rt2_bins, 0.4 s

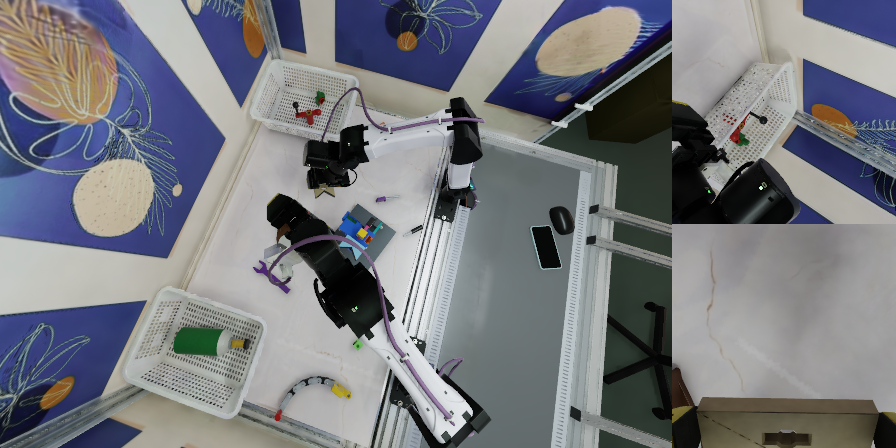R 429 -164 100, 30 11 -95, -82 -47 -31, 67. L 426 5 345, 69 -53 -50, 56 -6 83, 93. Camera 293 115 847, 8 -22 -97, -95 -31 -1

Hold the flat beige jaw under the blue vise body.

0 135 146 157 149 107 118 183 128 128 128 128 128 128 1
